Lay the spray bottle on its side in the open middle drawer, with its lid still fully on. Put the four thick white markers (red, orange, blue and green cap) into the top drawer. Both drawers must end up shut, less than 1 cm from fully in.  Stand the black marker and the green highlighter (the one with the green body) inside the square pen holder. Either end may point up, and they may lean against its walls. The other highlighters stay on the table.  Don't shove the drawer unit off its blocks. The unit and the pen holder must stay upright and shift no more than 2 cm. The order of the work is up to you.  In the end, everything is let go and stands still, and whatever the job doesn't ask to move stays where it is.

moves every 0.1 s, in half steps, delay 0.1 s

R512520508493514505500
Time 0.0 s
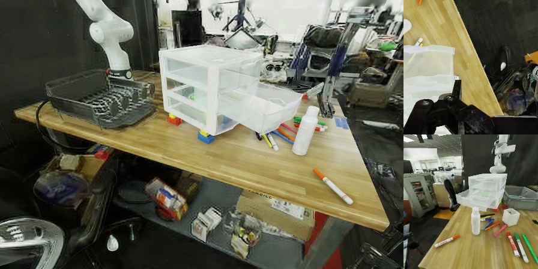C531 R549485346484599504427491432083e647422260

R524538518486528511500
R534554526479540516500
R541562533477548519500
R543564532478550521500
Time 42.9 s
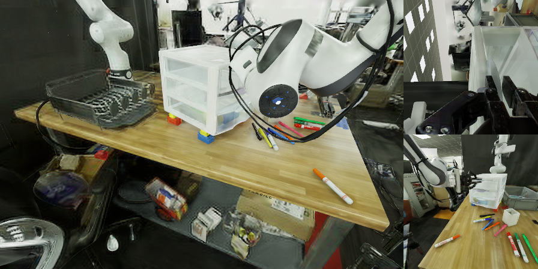C531 R546536421508506599499600494011e598440302

R575504424
R581504417
R586504411
R583504414
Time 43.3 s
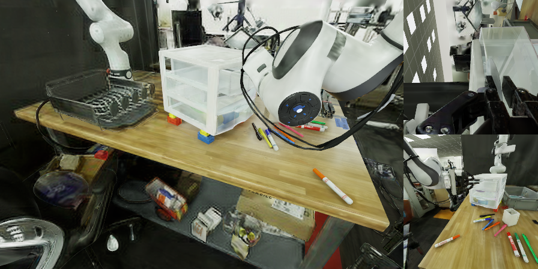C531 R554536413508506599498600494011e602436299

R580506419
R573506426
R562506435
R556506442
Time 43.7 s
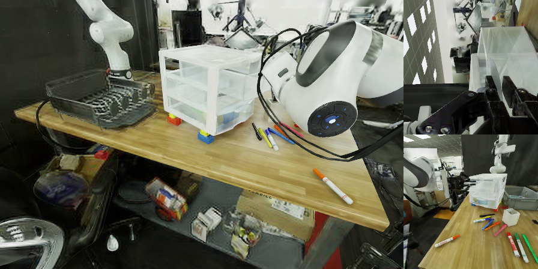C531 R561536406508506599498600494011e607433296

R547506450
R540506457
R533506463
R530506467
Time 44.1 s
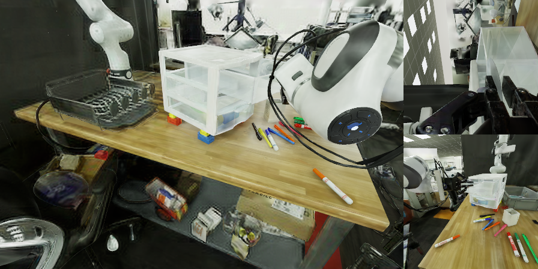C531 R567536401508506599498600494011e610430293

R528506468
R528506468
R525506473
R524506475
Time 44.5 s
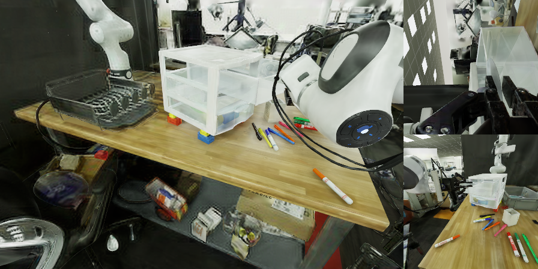C531 R568536399508506599498600494011e611430292

R522506475
R520506478
R518506478
R516506480498502498522
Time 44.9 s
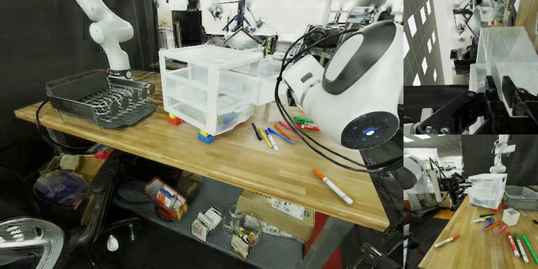C531 R569536398508506599498600494011e612429292

R515506483498502498522
R515506483498502498522
R511500486500502498514
R504494491500502500505
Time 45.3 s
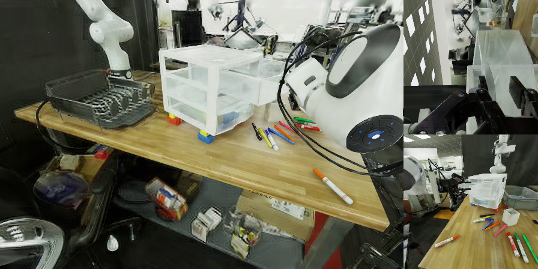C531 R571538396508507599499600493031e612429292

R501488496
R502486498
R502486498
R502490500
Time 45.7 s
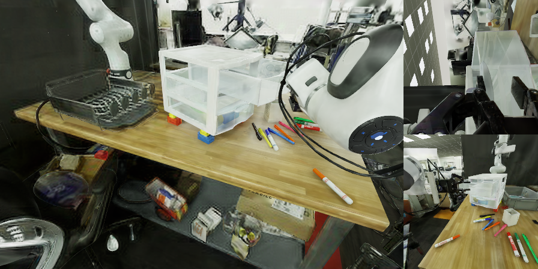C531 R571537396509508599498600493033e613429291

R502494500
hold
hold
hold
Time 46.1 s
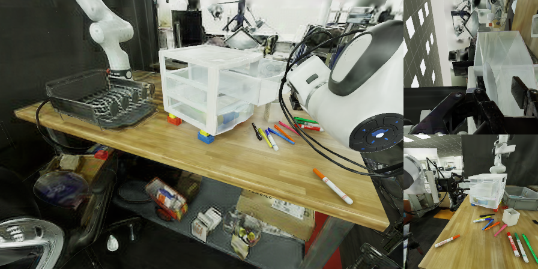C531 R571537395509507599498600493033e613428291

hold
hold
hold
hold
hold
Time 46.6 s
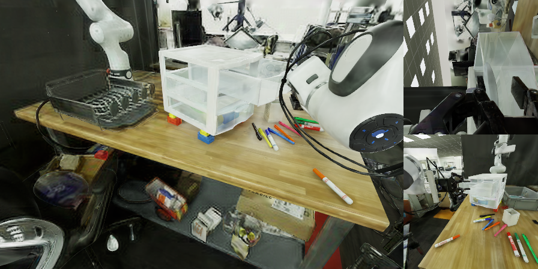C531 R571536395509507599499600493033e613428291

R520508480499502504500
R541516459496504509500
R553518447494504511500
R549532451491510526500
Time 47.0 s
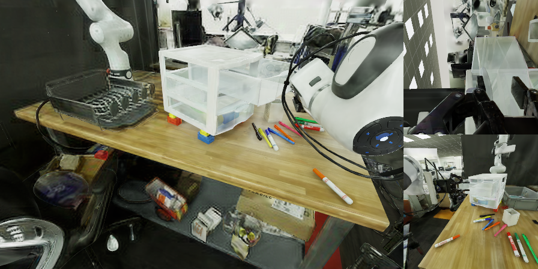C531 R575539392511509599499600491033e614428290

R540542464487516537500
R525556481485520546500
R509570494480522551500
R497578505478524553500
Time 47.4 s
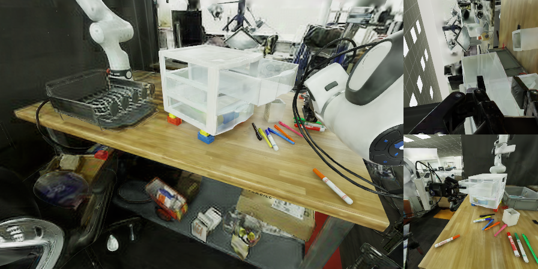C531 R581543387517515597484598487033e615427289

R491582516476524554500
R488586523474526552500
R491590526473526550500
R491590526473528550500
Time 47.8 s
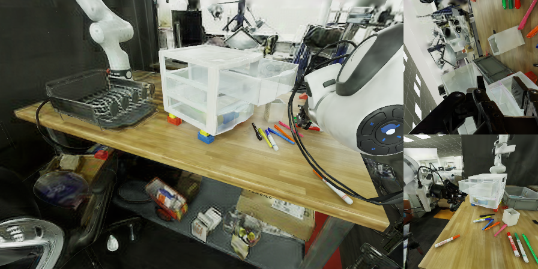C531 R581552386522531593460590480033e614428291

R493592526473528550500
R493592524473528550500
R493592524473528550500
R494590524471530551500
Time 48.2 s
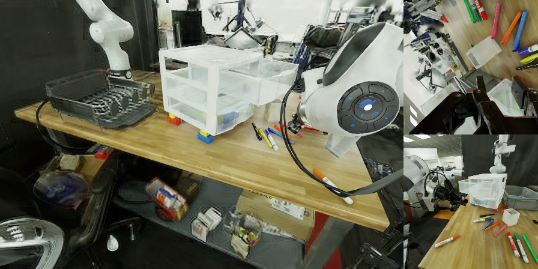C531 R580562387525547585439575476033e612430295

R494588524471530551500
R493586526473530550500
R493584526473530550500
R491584526473530548500
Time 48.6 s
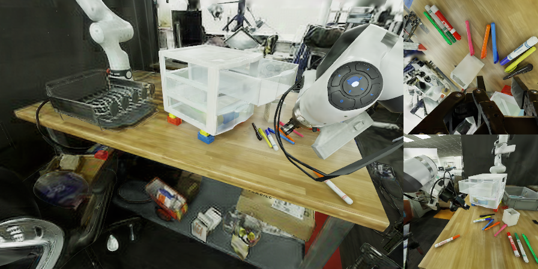C531 R579573389522565573419553477033e612433301

R491582524473530548500
R489580527471530549500
R489576527472530546500
R491560524478524535500
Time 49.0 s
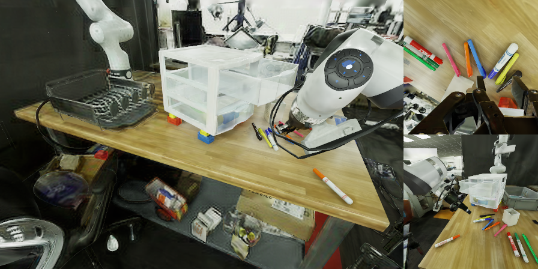C531 R578582391515578561407532483033e612436307

R491554524480522533500
R486550521480522531500
R485546519480520531500
R489538518484516524500
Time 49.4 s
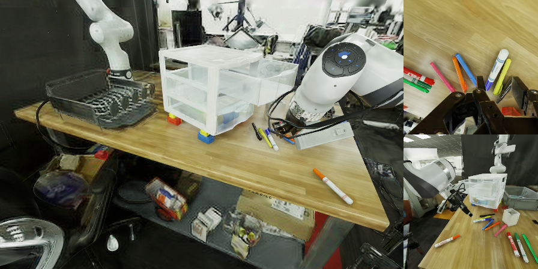C531 R577586392511583554403520489033e612438312

R491536518486514521500
R491536516486514521500
R491538516486514523500
R491538518484516524500
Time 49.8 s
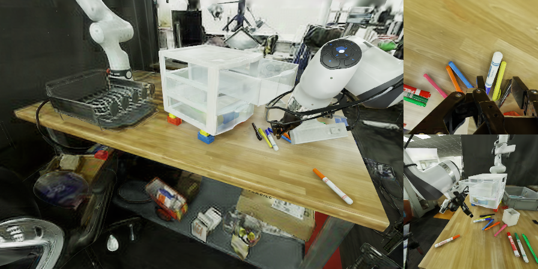C531 R576589394506587549401511494033e612440316

R493536518486516521500
R495532515489512516500
R496526511492506512500
R496522509493502507500
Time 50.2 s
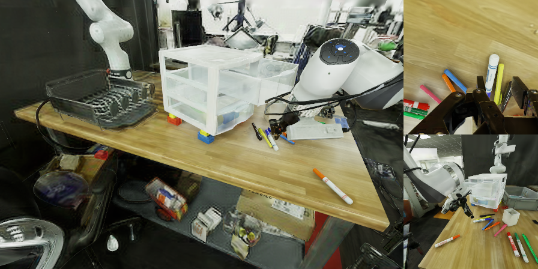C531 R575591395503590544400504499033e613442318

R497520507495502507500
R497518507495502507500
R499516506497502505500
R501512506
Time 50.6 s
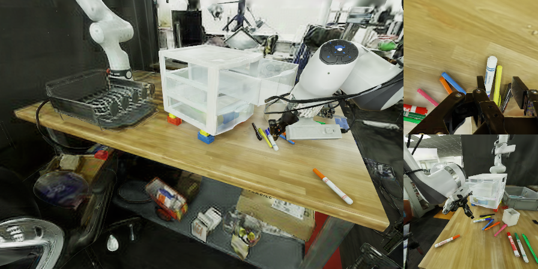C531 R575592395501590543400501500033e613443320

R499508504
hold
R496498499
R498496498
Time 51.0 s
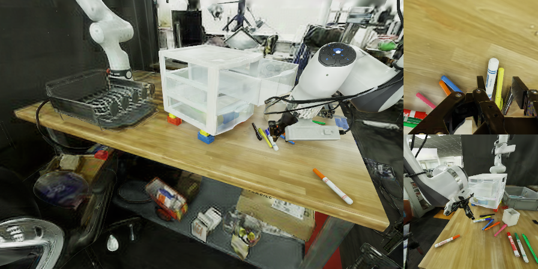C531 R575594396501591542400500501033e612445321

R500494498
R502494498
R502494500
R502494500
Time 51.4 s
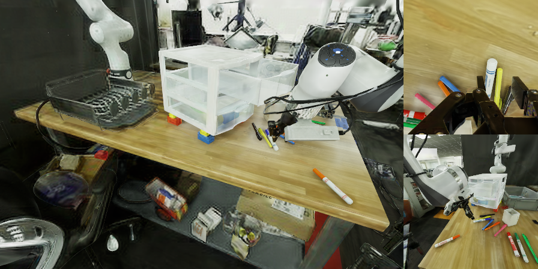C531 R575594396500591542400500501033e612445321

R502494500
R502494500
R502494500
R503522504
R505550507
R504564509
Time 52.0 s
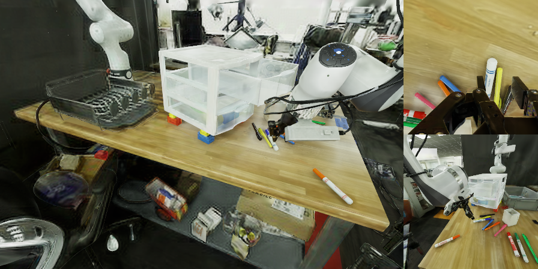C531 R575594396500590543400500500033e612446322

R503574516
R499566516
R497554517
R496538513
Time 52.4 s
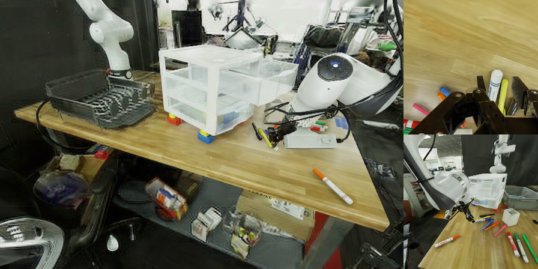C531 R576601396500591542400500501033e610449325

R496526511
R498520509
R500516508
R501516506
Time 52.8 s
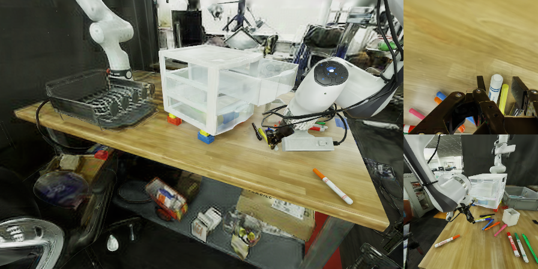C531 R575603397500591543400500501033e609452327

R501518506
R501516504500500500466
R501512504500500500466
R501508504500500500468
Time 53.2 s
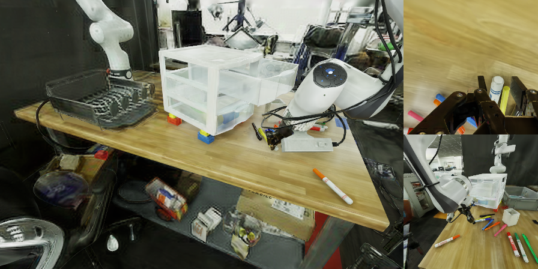C531 R575605398500591542400500501026e609453328

R498502502500500500478
R500500500500500500486
R500500500500500498486
R502498498500500498486
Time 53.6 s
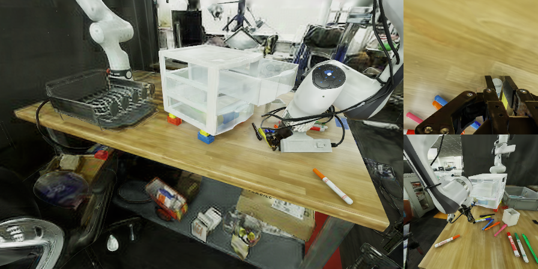C531 R575605398500591542400500501014e609454328

R502498498
R502500498
R502498498
R502500498
R501478496
R501458496
R501428484
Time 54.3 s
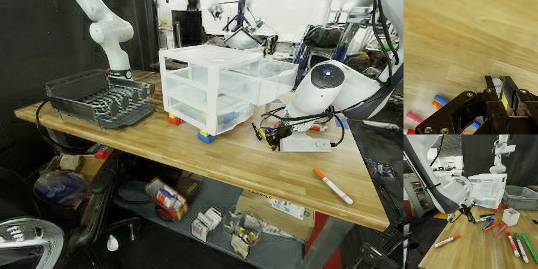C531 R575605399500591542400500501014e609453328

R504400471
R506410468
R511430471
R516456476
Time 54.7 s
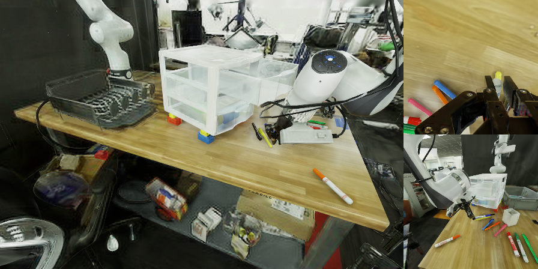C531 R573597398500591542400500501014e611448324

R517476482
R513484485
R510486490
R503488495
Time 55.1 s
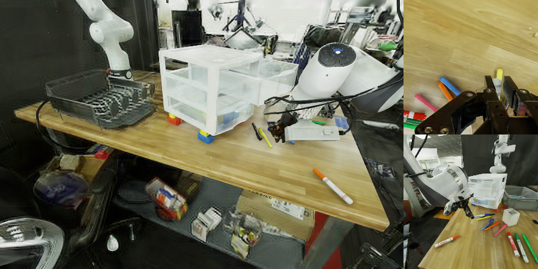C531 R575594396500591541400500501014e613445322

R500490500
R498494502
hold
hold
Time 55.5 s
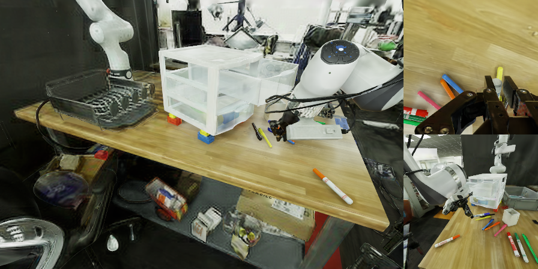C531 R575592395501591542400501501014e613443320

R500504502
R500504502
R500504502
R498504500
R498504500
R498504500
R498504500
R498504500
R527468505502496498490
R556432507503492493490
R584396510504490491490
R599368507506490491490
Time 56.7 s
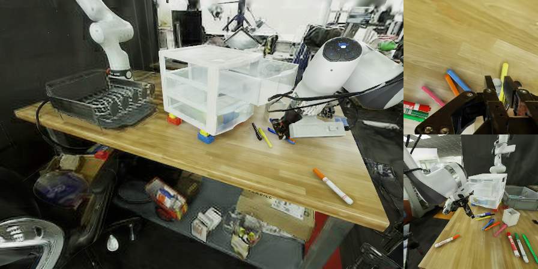C531 R579590397502590543400503498014e615441318

R606354499506488491490
R607352493506488489490
R604352488506486489490
R597354487507486486490
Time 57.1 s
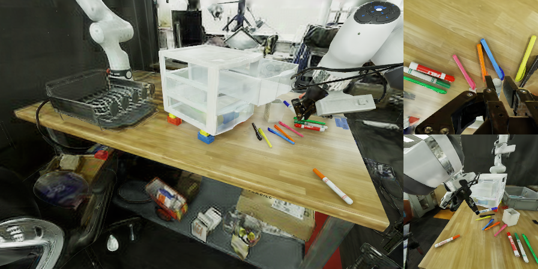C531 R593571400505589546401509492014e626432308

R586352489507484484490
R576348491507482482490
R550342494506478478490
R530338496506474476490
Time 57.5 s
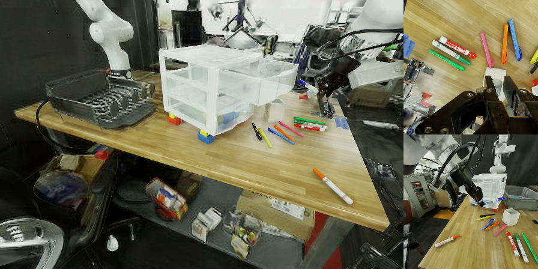C531 R605548402508587549403518484014e637424290

R500350498503466475490
R473364499499460476490
R460394502495456476490
R455418511491454477490
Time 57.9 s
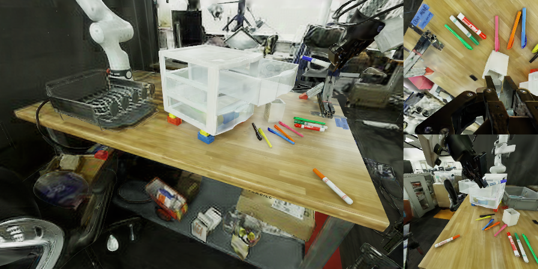C531 R605530403509586551409528469014e643421278

R457440521489452478490
R461456528487452478490
R462466532488452480490
R460474534488452480490
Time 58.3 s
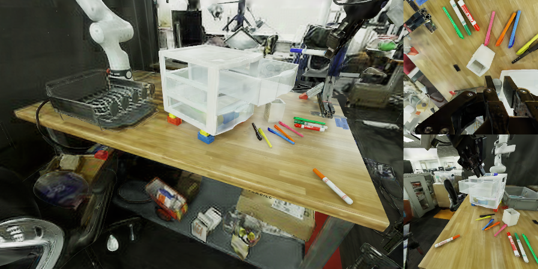C531 R598522403506588548423534446014e645421276

R458482537486452480490
R456488537484452481490
R457490539484450483490
R455492542485450485490
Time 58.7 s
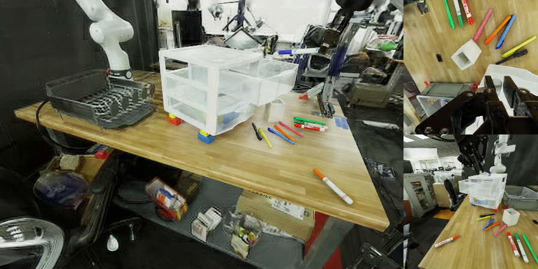C531 R592520405501591542442535426014e644421279

R456492543486450489490
R456494543486450489490
R455496542484450491490
R455498542484450493490
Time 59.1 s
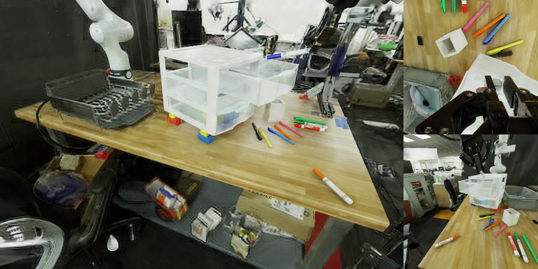C531 R585521407495595532469529410014e639422285

R455502542483450497490
R456504543483452497490
R456506543484452499490
R456508543482452502490
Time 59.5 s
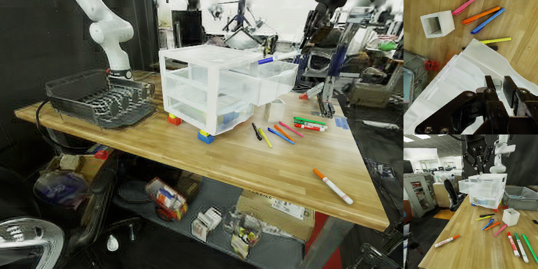C531 R580522409489597522490521403014e634423290

R456512545481452506490
R458514547481452506490
R461518551481452508490
R461522553481454508490
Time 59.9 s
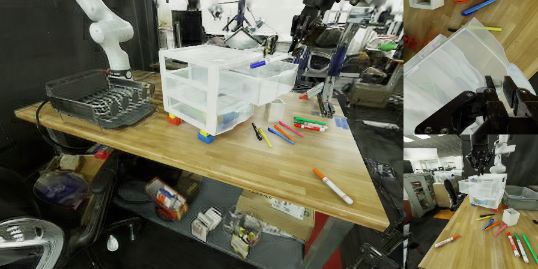C531 R573524410481598507515510402014e627427297

R454540556481456508490
R449554561481458508490
R458548555487470505490
R466552556492482502490
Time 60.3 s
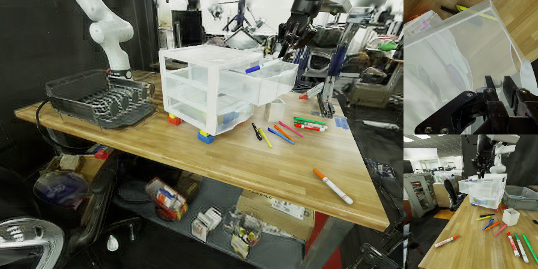C531 R566531414476597491538501408014e619433308

R474548552496492501490
R479540547
R482532542
R487526539
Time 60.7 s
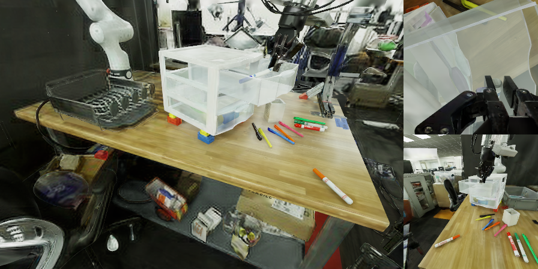C531 R563538417477597489542500409014e615438315

R491518536
R494514532
R498514529
R500514529
